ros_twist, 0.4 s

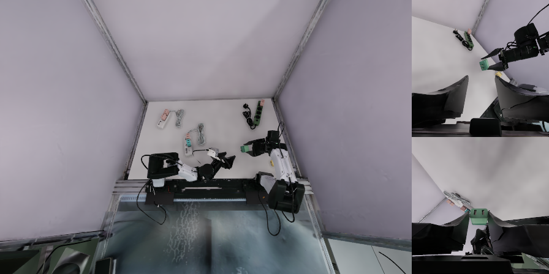R 213 -247 115, 46 34 -82, -81 -20 -54, 41. L 150 -116 163, 78 -62 5, -56 -66 50, 61. Camera -190 -9 958, 50 3 -86, 0 -100 -4

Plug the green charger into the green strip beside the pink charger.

right_twist: {linear: {x: -0.014, y: 0.095, z: 0.058}, angular: {x: 0.10, y: -0.76, z: 0.78}}
right_gripper: {position: 0.028}
left_twist: {linear: {x: 0.002, y: 0.001, z: -0.002}, angular: {x: 0.00, y: 0.00, z: 0.03}}
left_gripper: {position: 0.062}
